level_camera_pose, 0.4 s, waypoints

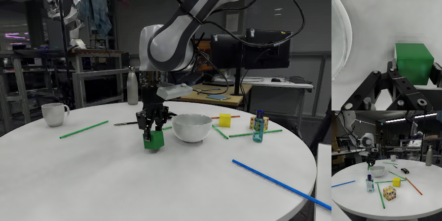R -42 253 641, 0 100 -4, -61 -3 -79, 50. Camera 303, 0 25 97, 100 0 0
R489563410500600496439497421050

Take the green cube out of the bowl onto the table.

R488566412500600500440500420074
